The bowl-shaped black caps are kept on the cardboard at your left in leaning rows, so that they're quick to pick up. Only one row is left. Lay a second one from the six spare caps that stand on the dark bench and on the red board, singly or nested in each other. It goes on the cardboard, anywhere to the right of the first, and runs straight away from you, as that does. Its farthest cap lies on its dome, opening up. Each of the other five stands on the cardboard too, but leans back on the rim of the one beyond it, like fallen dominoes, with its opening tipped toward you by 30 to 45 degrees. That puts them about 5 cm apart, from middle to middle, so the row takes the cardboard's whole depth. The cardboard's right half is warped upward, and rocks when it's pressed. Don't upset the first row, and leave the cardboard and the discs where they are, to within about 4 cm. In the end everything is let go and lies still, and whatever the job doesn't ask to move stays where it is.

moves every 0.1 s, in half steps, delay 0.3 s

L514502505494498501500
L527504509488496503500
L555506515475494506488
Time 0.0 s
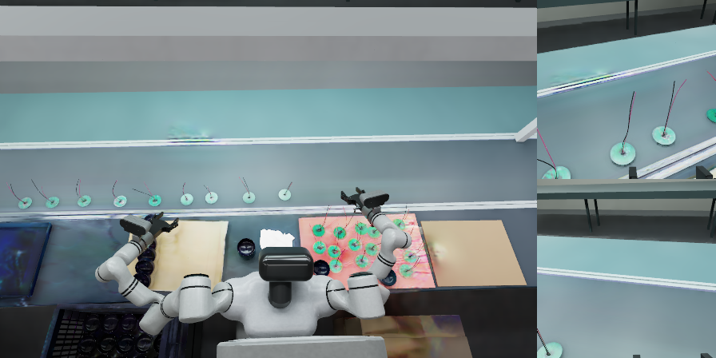C562 R591784390476557579596503528064e593773291 L406785361528560575593501464065e417764272

L572510519467490507488
L591508519463492510482
L599508514457490510489
L609504499457490512484
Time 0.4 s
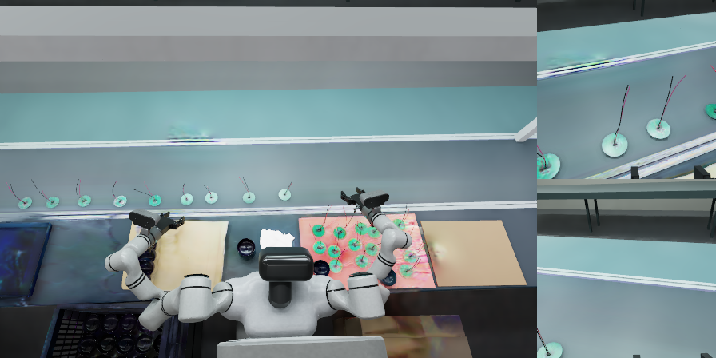C562 R591784390476557579596503528064e593773291 L414786363523570567595497470058e417764277

L612502487459490512489e503450633
L614502469463492510486e518450620
L607502458467494511492
L606502448469496509492
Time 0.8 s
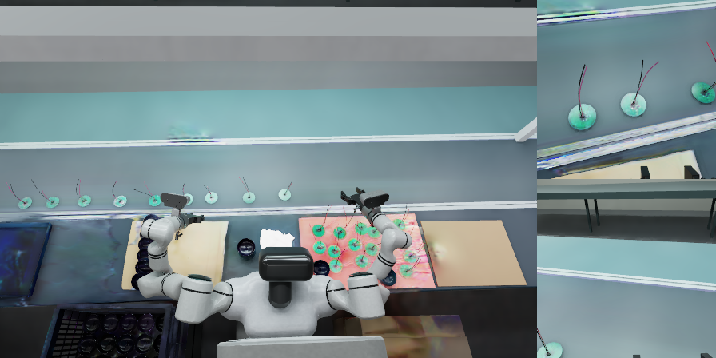C562 R591784390476557579596503528064e593773291 L436789363514589543598493482038e416759299

L600502440469496509500e532434586
L597500433471496507500
L597500433475498506500
L598504425476498504500
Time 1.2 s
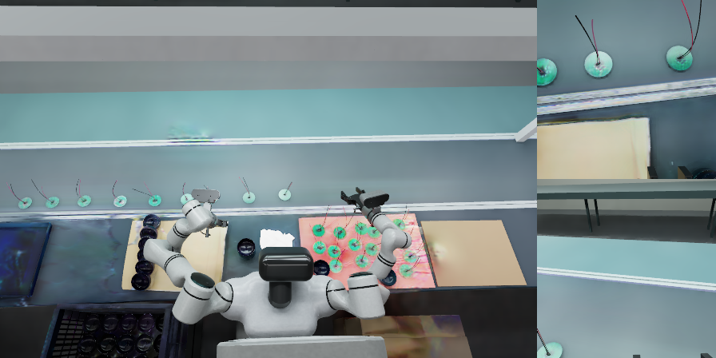C562 R591784390476557579596503528064e593773291 L458791352507598519600495493026e421748319

L598504423476496504500e584480544
L587502428478498504500e575480535
L578502437480500502500
L555502455486498503500
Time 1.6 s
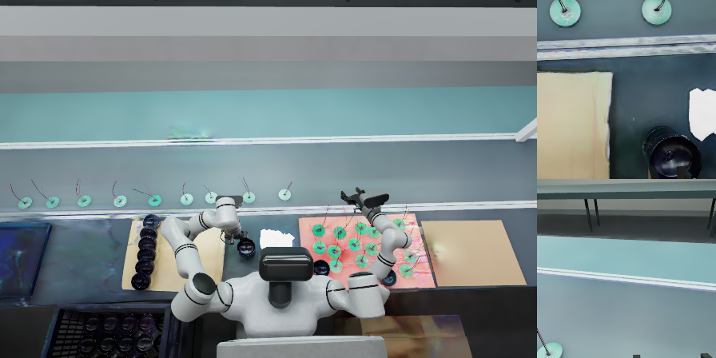C562 R591784390476557579596503528064e593773291 L477792337502600500600498499025e434741332

L539502468490500501500
L518500484e505478511
L507500493e491478509
L498498504
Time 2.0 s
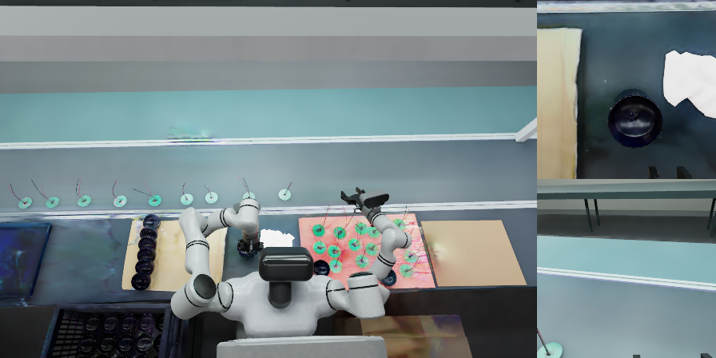C562 R591784390476557579596503528064e593773291 L491792326500599487600500502025e446739337

hold
hold
hold
L501510512
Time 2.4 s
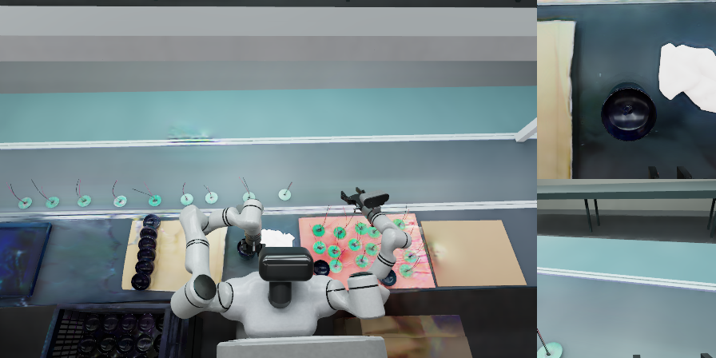C562 R591784390476557579596503528064e593773291 L492792325500599486600500502025e447737337

L500522522
L496540540
L495554552e472490499
L496560544e474492497
L497558534
L498548516
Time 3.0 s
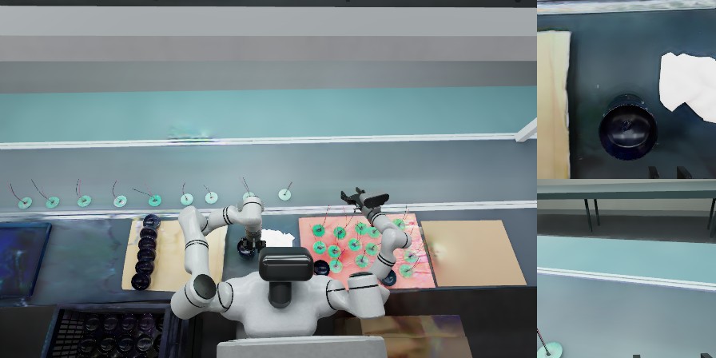C562 R591784390476557579596503528064e593773291 L492798330500599486600500500025e445738337

L500538504
L500522500500498500475
L500508498500498500475
L502502498500500500486
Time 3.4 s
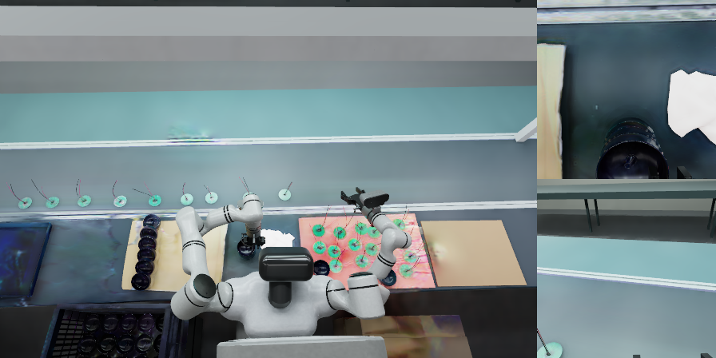C562 R591784390476557579596503528064e593773291 L491809336500599486600500501025e442739336

hold
hold
hold
L500486500
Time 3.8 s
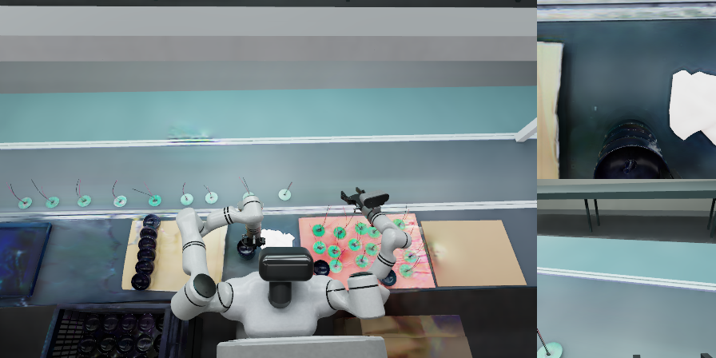C562 R591784390476557579596503528064e593773291 L492811336500599486600500502003e442740335

L500474500
L498454502
L498442502
L498452502
L498464502
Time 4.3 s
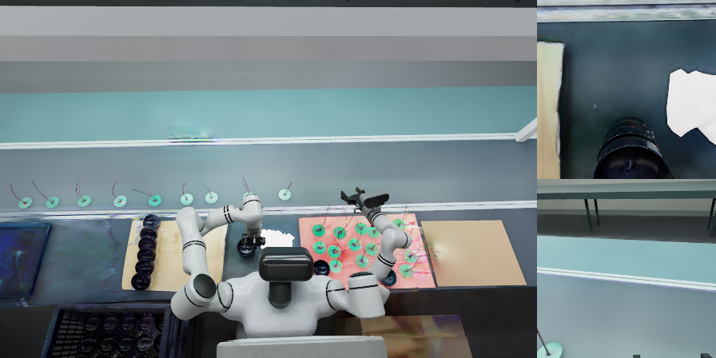C562 R591784390476557579596503528064e593773291 L492807336500599486600500502003e442739336

L498482500e495474508
L498494502e493482505
hold
hold
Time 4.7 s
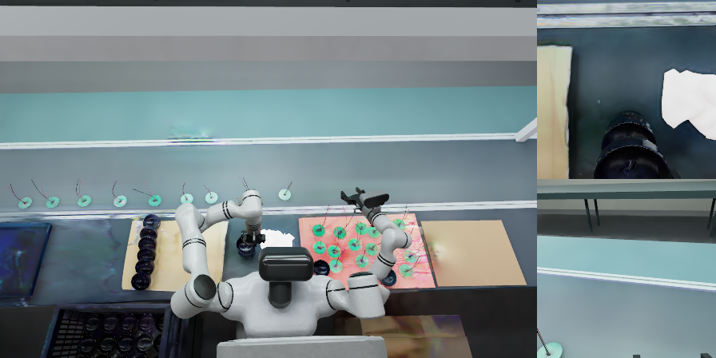C562 R591784390476557579596503528064e593773291 L492799336500599486600500502003e443734338

hold
L483500504
L469504509
L442508514502498500498
L424512521
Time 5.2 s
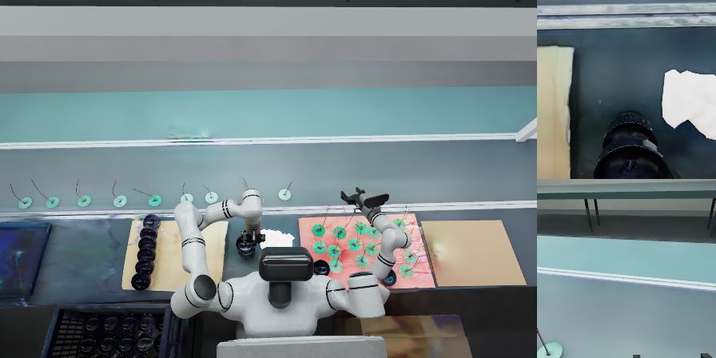C562 R591784390476557579596503528064e593773291 L491798336500599486600500501003e441732338

L401516528504498500498
L390516531e406490455
L382516531504496500498e411488449
L382518531504494502498
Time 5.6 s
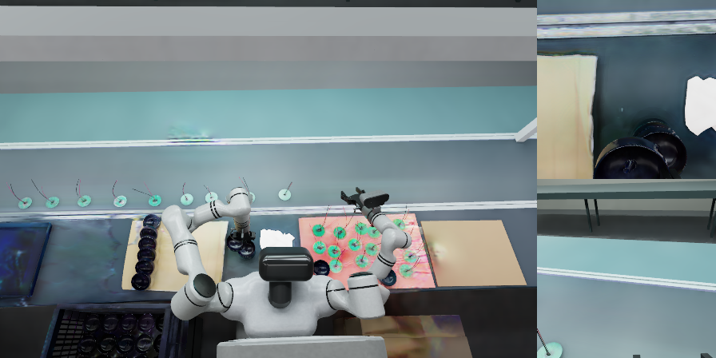C562 R591784390476557579596503528064e593773291 L479800340500599487600500500003e431732335

L383518529504494502498
L383518529504496500498
L383518529504496500498
L383518529504494502498
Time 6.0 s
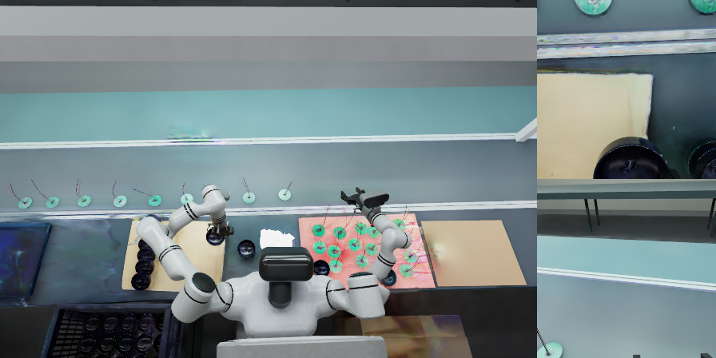C562 R591784390476557579596503528064e593773291 L457803346500600490600500500003e415731325

L385516529504496502498
L385516529504496500498
L399514526e484504474
L411512521502496500498e493508485
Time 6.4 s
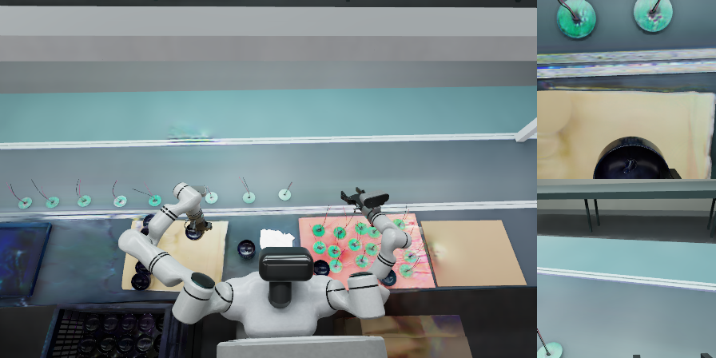C562 R591784390476557579596503528064e593773291 L431807353500600494600500500003e405729315

L443512512
L461510506
L483504504
L494500501
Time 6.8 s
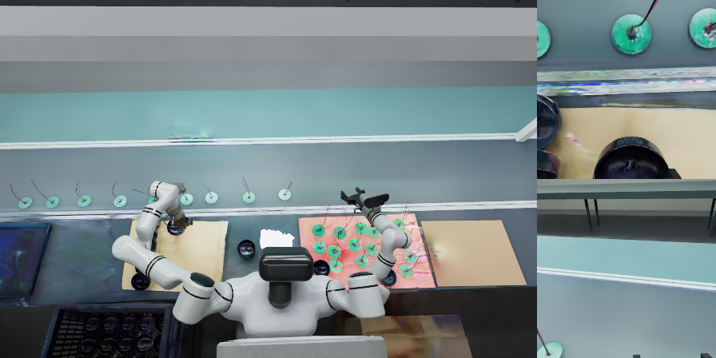C562 R591784390476557579596503528064e593773291 L415809358500600495600500501003e402728311

hold
hold
L499512512502500500498
L496526524
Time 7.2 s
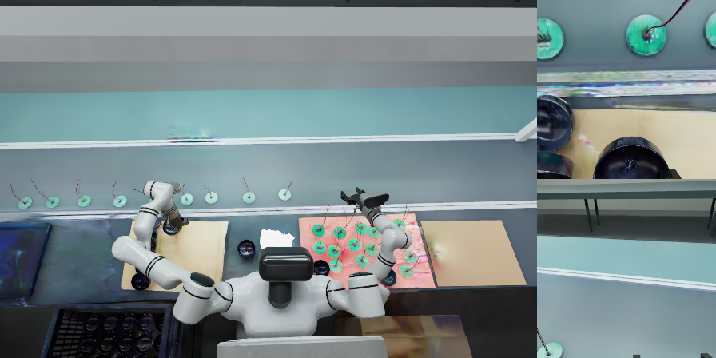C562 R591784390476557579596503528064e593773291 L411810359500600495600500502003e403729311

L494544538
L493554548502500500498
L498550540
L501540528
L500530518
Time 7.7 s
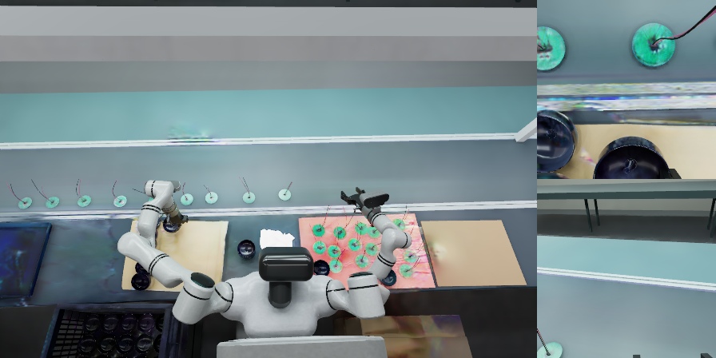C562 R591784390476557579596503528064e593773291 L408818366500600497600500502003e407731316

L503524512
L504514504500500500522
L502506502500500500522
L500502500500500500517
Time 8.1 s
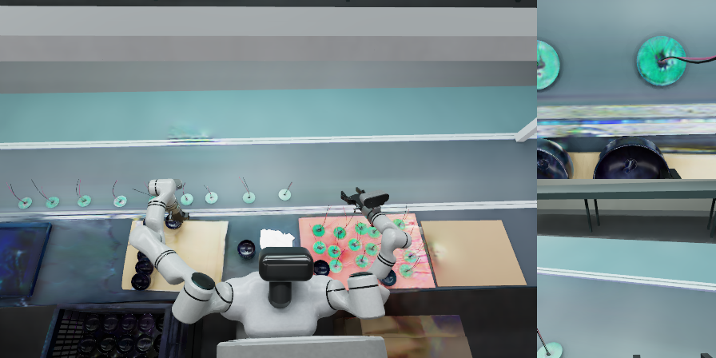C562 R591784390476557579596503528064e593773291 L408824370500600497600500502003e411734320

hold
hold
hold
hold
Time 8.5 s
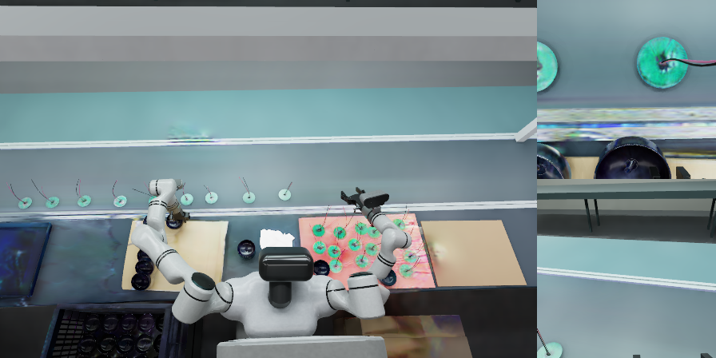C562 R591784390476557579596503528064e593773291 L408825370500600497600500502023e412734321

L500484498
L500466496
L513432495
L525412492
L552410481498502500500
L574416467494500501500
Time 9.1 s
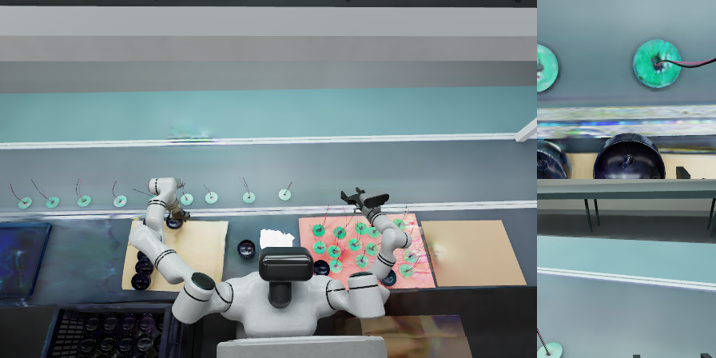C562 R591784390476557579596503528064e593773291 L409820370500600497600500502023e411732320

L597442455488502499500
L604462448488504499500
L612482443486504499500
L614492441486504501500e539524532
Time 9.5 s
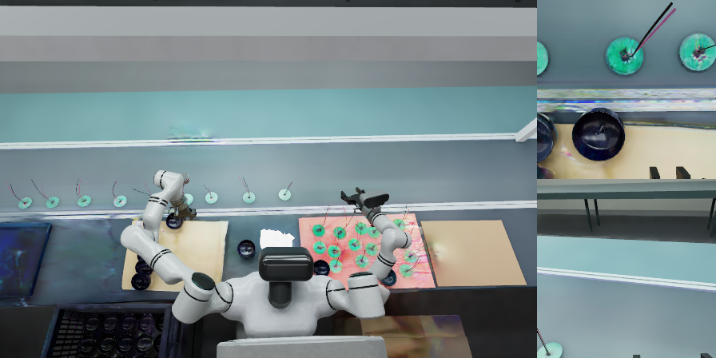C562 R591784390476557579596503528064e593773291 L422804365500600494600500503023e408727320

L616498441484504500500
L618498441484504498500
L616498441486504499500
L616498441486504499500
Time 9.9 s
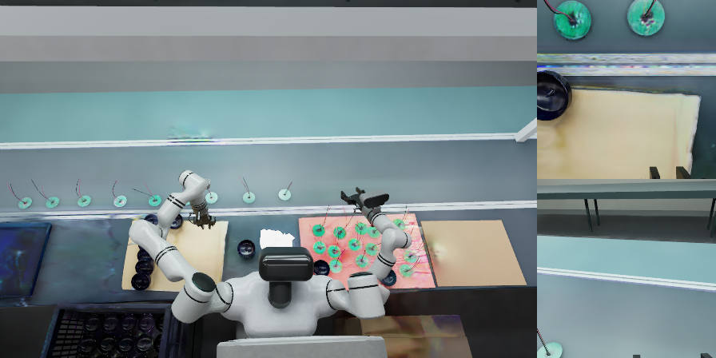C562 R591784390476557579596503528064e593773291 L444800353500599484600501503023e414729325

L616498441486504499500e569502537
L616498441486504499500e575496535
L608498448488504497500
L597498451488504499500
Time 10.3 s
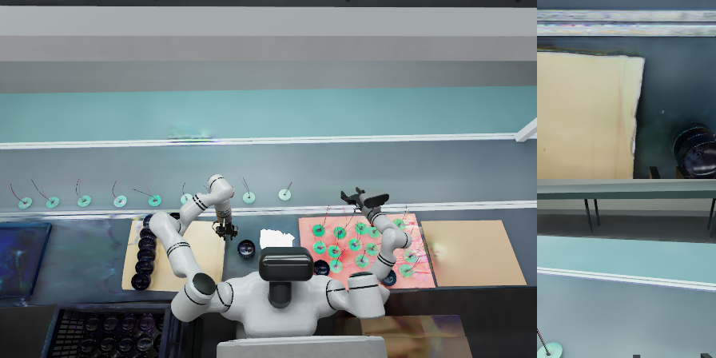C562 R591784390476557579596503528064e593773291 L467800341500597474600501504023e427733332

L570498465490504499500
L549498475494504499500
L521500488e514490505
L509500495e502488504
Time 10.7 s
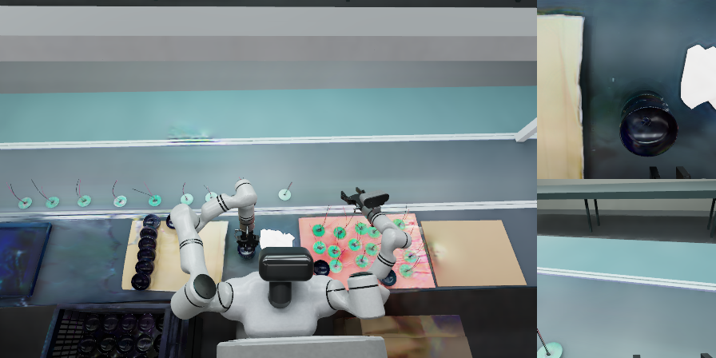C562 R591784390476557579596503528064e593773291 L487800331501594466600500502023e440734337

L500498504
hold
hold
hold
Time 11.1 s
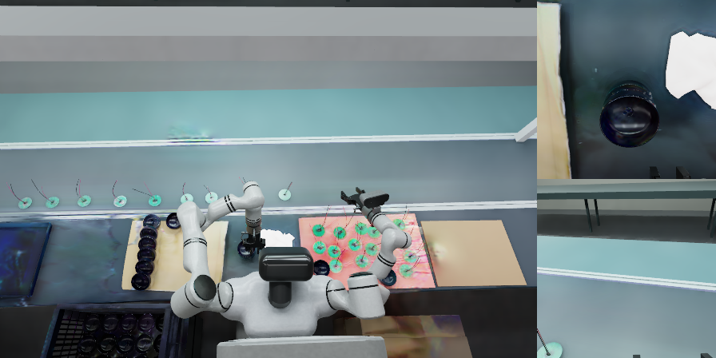C562 R591784390476557579596503528064e593773291 L492800329500593464600500501023e444733339

L499514514
L497528526500500498500
L499550534500498496500
L499566534
L498560520
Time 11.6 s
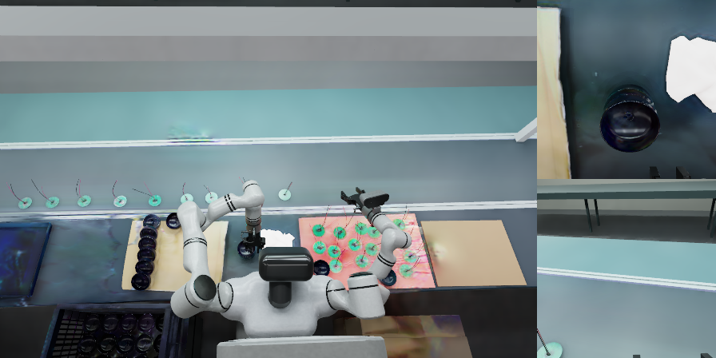C562 R591784390476557579596503528064e593773291 L492802331501593464600500501023e445733339

L502546504
L502524498498500500477
L500508498498500500477
L500502498500500500487
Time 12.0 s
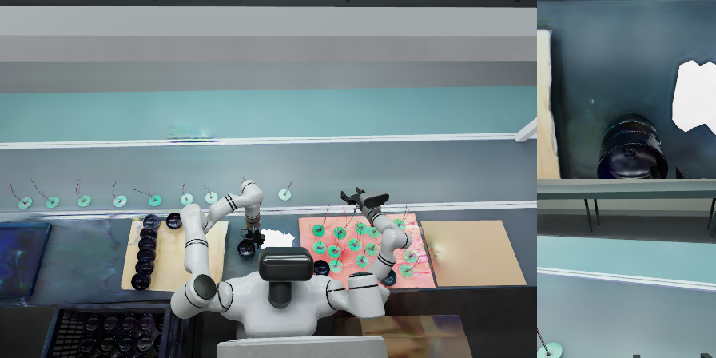C562 R591784390476557579596503528064e593773291 L491813337502594465600498502023e446737338

hold
hold
hold
L500488500
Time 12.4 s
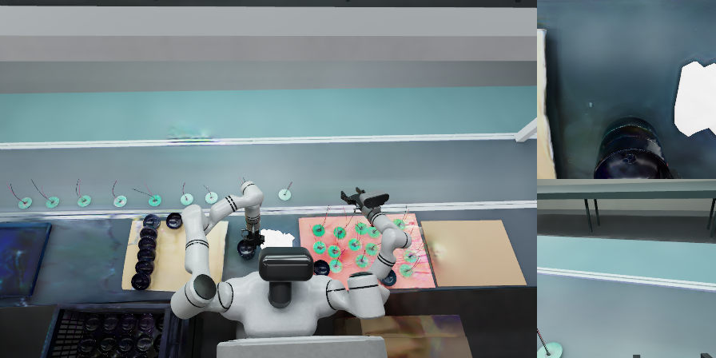C562 R591784390476557579596503528064e593773291 L491815337502593464600498502003e446738337

L500474500
L500452500
L500442500
L500450502
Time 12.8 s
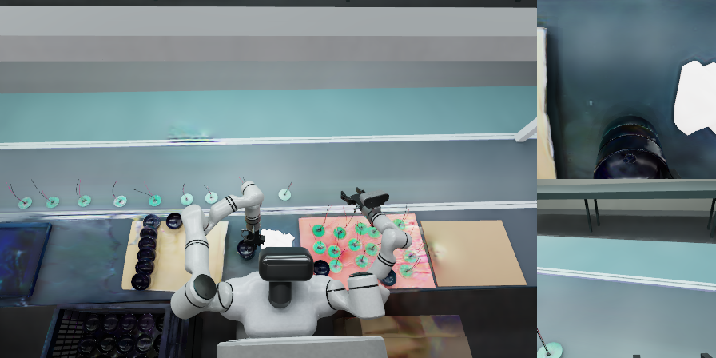C562 R591784390476557579596503528064e593773291 L491813336502593464600498502003e446737337

L498462502
L498480502
L500492502
hold
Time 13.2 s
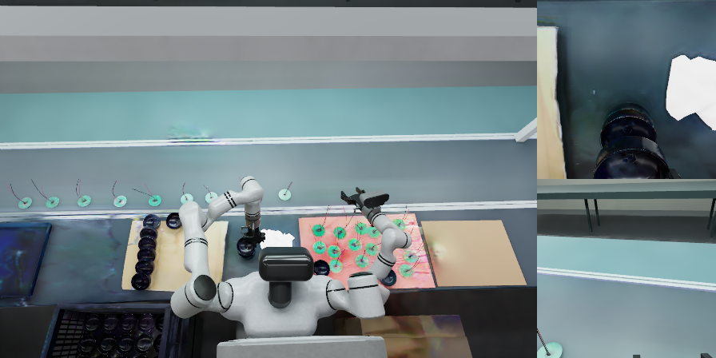C562 R591784390476557579596503528064e593773291 L492804336502593464600498502003e446733339

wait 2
L482500502504500498498
L463502504508498499498
L430504513516492500498
L410506517522490498498
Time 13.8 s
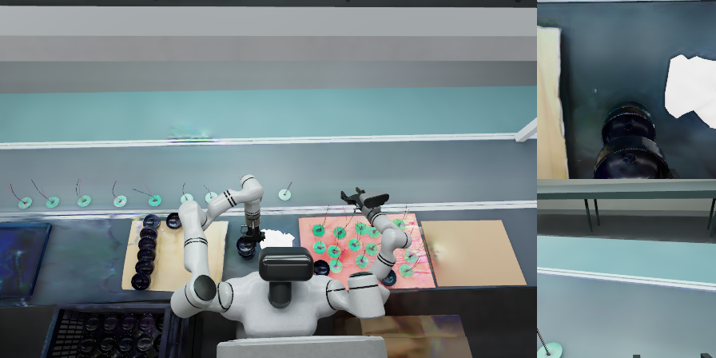C562 R591784390476557579596503528064e593773291 L491802336502594465600498502003e444732339

L385508523526486499498
L375508522528486497498
L367508523528486497498
L365510521528484499498
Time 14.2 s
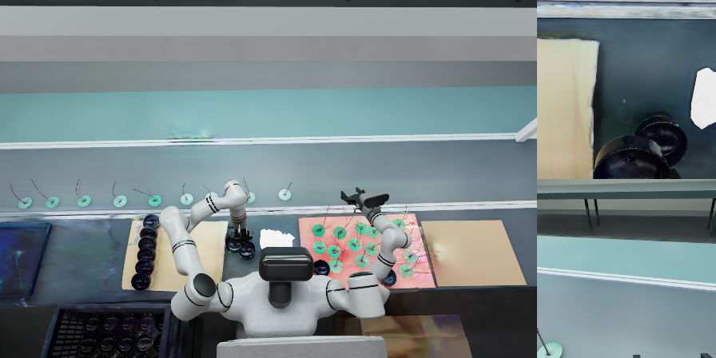C562 R591784390476557579596503528064e593773291 L477803339505597477600496505003e428732333

L366510519528484499498
L366510517528484499498
L366508515528484499498e444500356
L366510513528484499498e466506358
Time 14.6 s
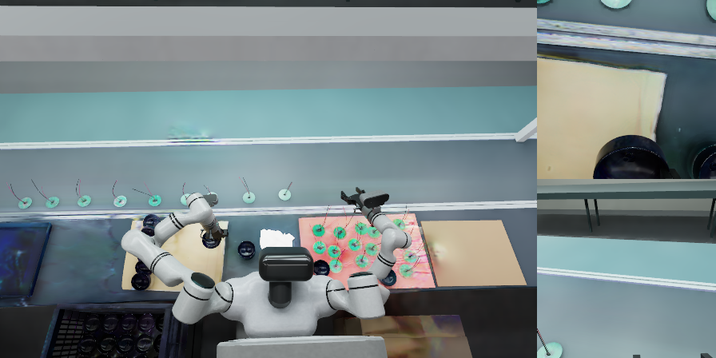C562 R591784390476557579596503528064e593773291 L452804344509600498599491511003e405731313

L381512508524484498498
L393510506520486498498
L425506505514490497498
L448504501510492499498
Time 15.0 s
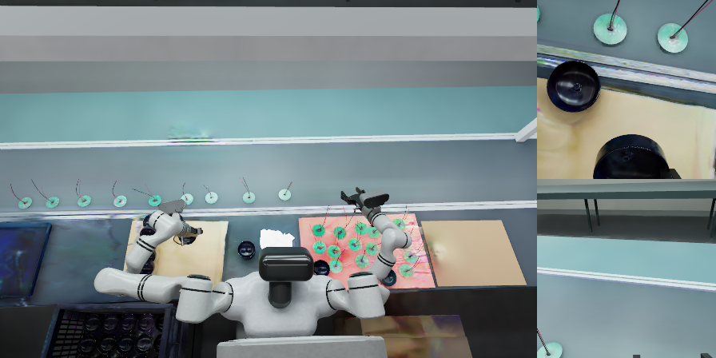C562 R591784390476557579596503528064e593773291 L427805349510597520598486517003e395731287

L478502502506496499498
L494502499
hold
hold
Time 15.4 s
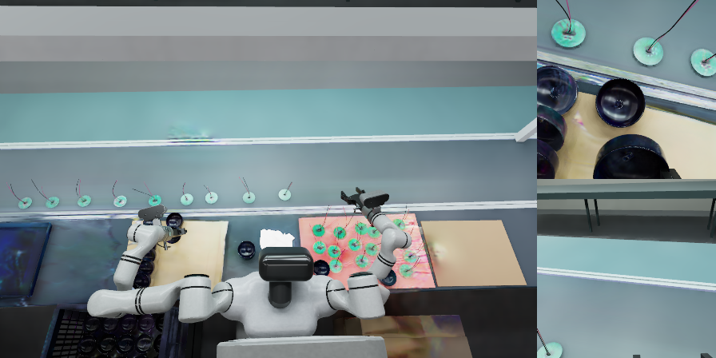C562 R591784390476557579596503528064e593773291 L413806350510595530596484521003e394730274

hold
L497512508504500500498
L493526513510498503498
L486546517514496503498
L484556521516496504498
L486550515512498501498
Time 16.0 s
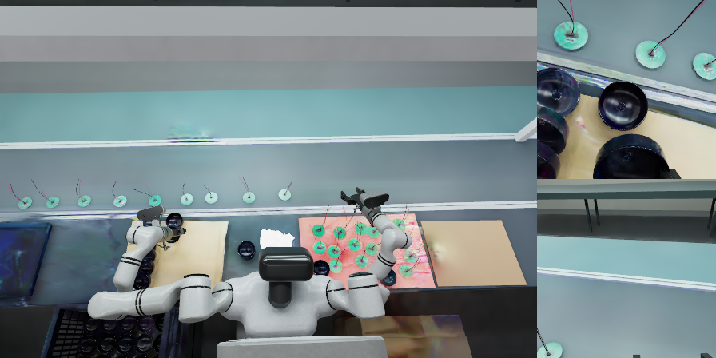C562 R591784390476557579596503528064e593773291 L412808351509594533596483521003e395732272

L493538509506500501498
L495528508
L497522506
L499512506502500500522
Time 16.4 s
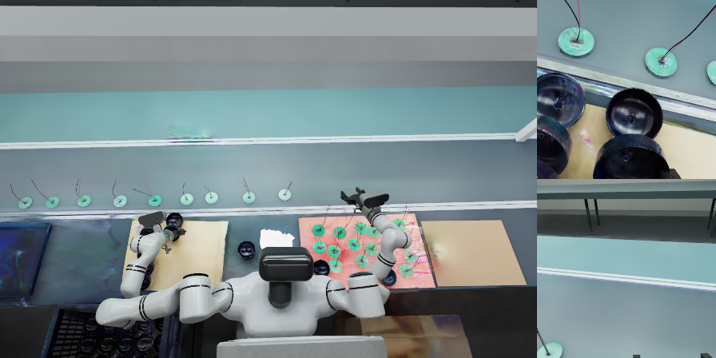C562 R591784390476557579596503528064e593773291 L409817355507591541596483521002e398739268

L500504502500500500522
L500502500500500500517
hold
hold
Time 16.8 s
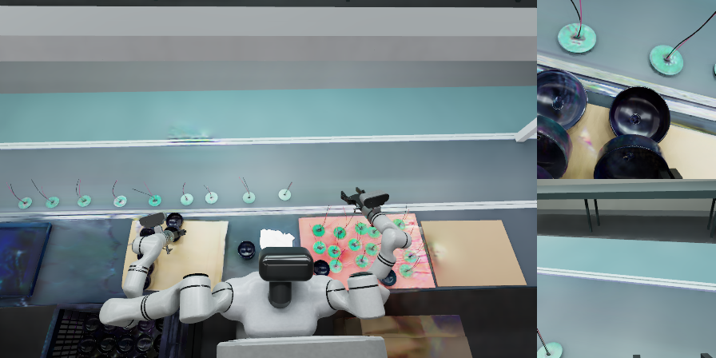C562 R591784390476557579596503528064e593773291 L408821356506590542596483522013e399742268

hold
L499486490
L500472484
L512448481
L526430478
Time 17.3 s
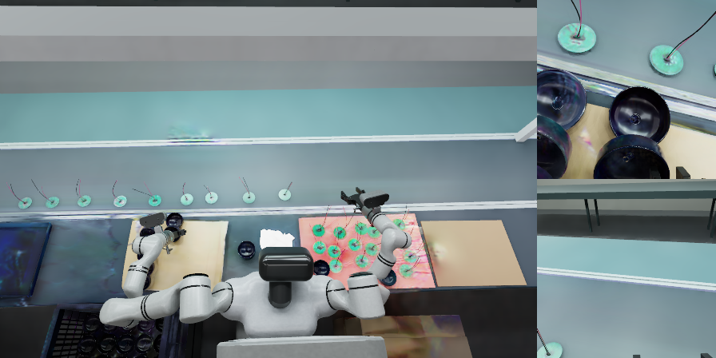C562 R591784390476557579596503528064e593773291 L409820355507590542596483521023e399741268

L558436480490502501500
L581452478480502502500
L604472484474504501500
L610488483470504501500e507514633
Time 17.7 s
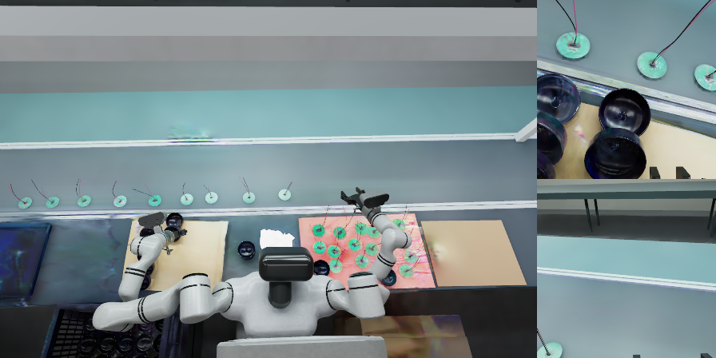C562 R591784390476557579596503528064e593773291 L414810352507591541596482523023e397736268

L616494481470506499500e528524645
L622494482470506499500
L621496480470506499500
L623494480470506497500
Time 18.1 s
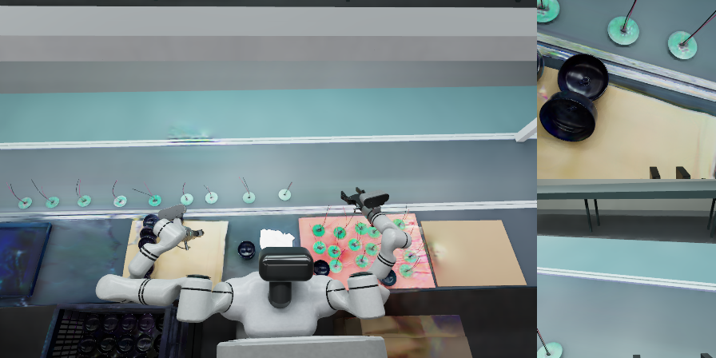C562 R591784390476557579596503528064e593773291 L437806346507598519595488527023e398735291

L621496476468506497500
L621496474468506499500
L621496472470504499500
L622496470470504497500
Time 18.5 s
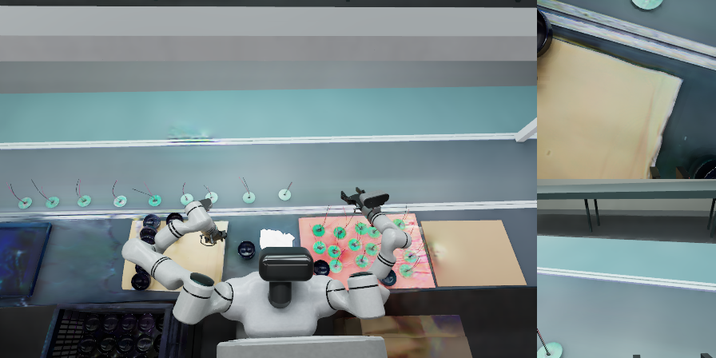C562 R591784390476557579596503528064e593773291 L457805341508600499596492528023e409738314

L607496472472504497500
L593496475474504497500
L566498480482502498500
L546498486488502499500
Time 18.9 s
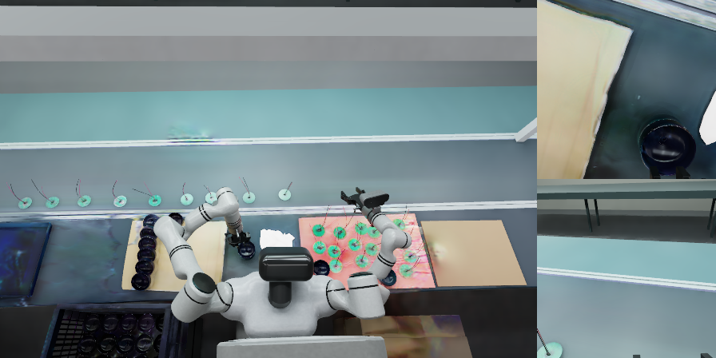C562 R591784390476557579596503528064e593773291 L481805336510597477596497529023e428740330

L523498494
L508498497
hold
hold
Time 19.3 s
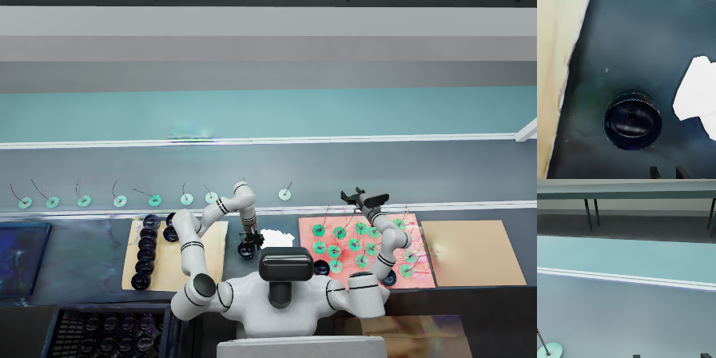C562 R591784390476557579596503528064e593773291 L492805333510593466596500528023e440740335

hold
L497516510
L494532522
L491556529
L491570529
L494562518
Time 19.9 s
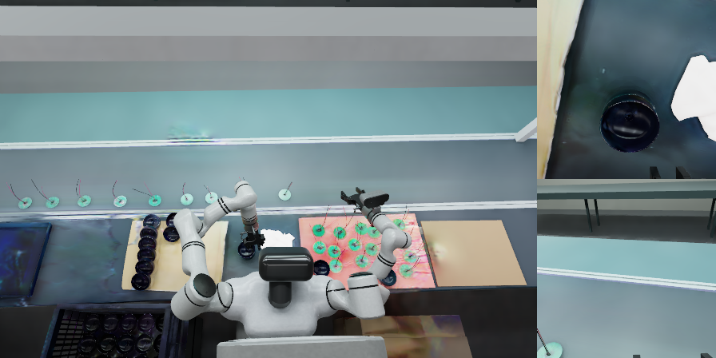C562 R591784390476557579596503528064e593773291 L493807334510593465596500527023e441741335

L500548504
L502526498500500500477
L502508500500500500477
L502500502500500500487
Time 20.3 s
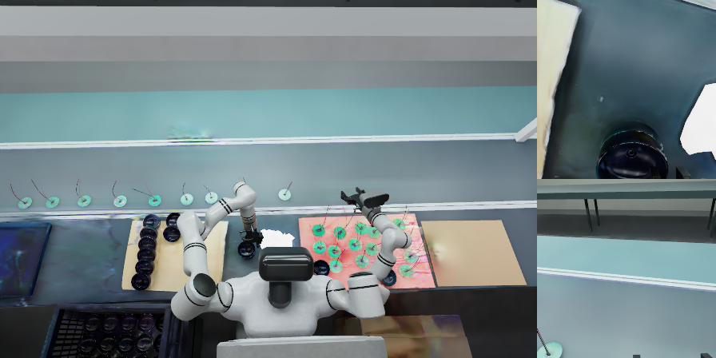C562 R591784390476557579596503528064e593773291 L491819339510593465596500527023e443744334

hold
hold
hold
L500486500
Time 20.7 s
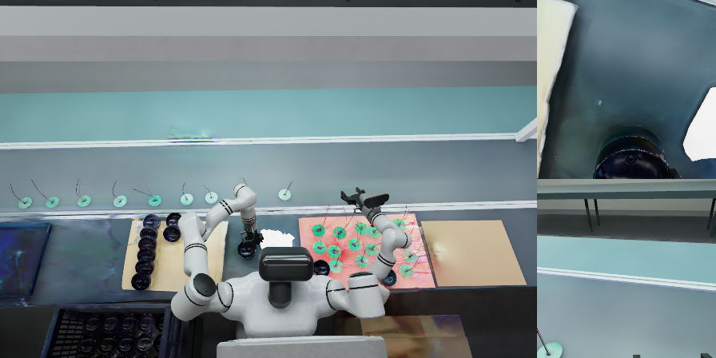C562 R591784390476557579596503528064e593773291 L491821338510593465596500528003e443745333

L500474500
L498456502
L498444502
L498450502
L498464502
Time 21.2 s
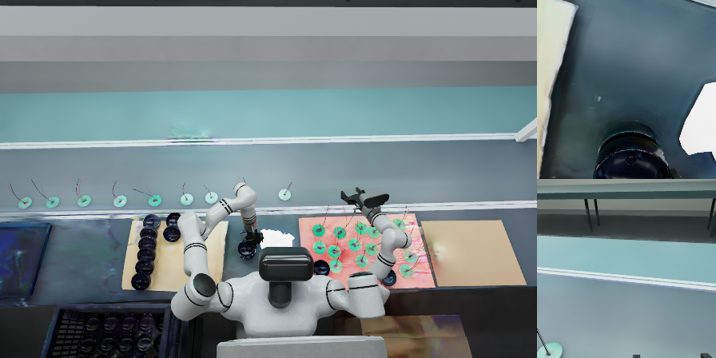C562 R591784390476557579596503528064e593773291 L492817338510593465596500527003e443743334

L498482502
L498494502
hold
hold
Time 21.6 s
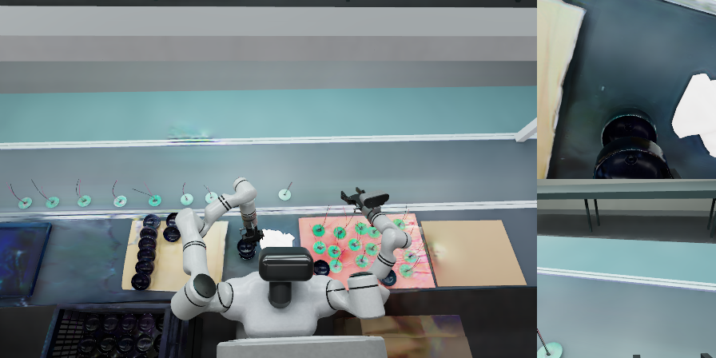C562 R591784390476557579596503528064e593773291 L492809338510593465596500527003e442740335

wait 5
L482498498504500500497
L466496499510500499497
L432494499516498500497
L407494501522498502497
L381498502526498503497
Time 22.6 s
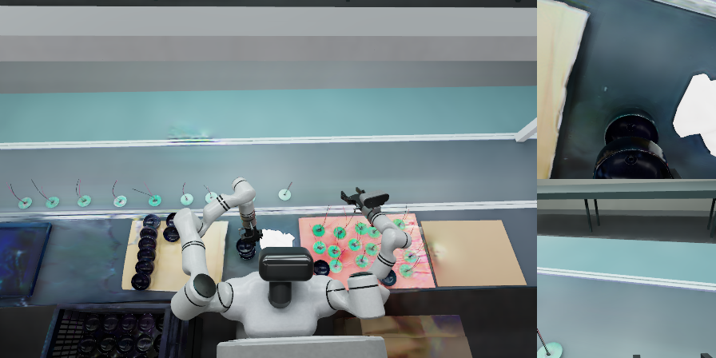C562 R591784390476557579596503528064e593773291 L490808338510594467596499527003e439740334

L371500501528498501497
L367502503530496503497
L367502503530496503497
L367502501528496501497
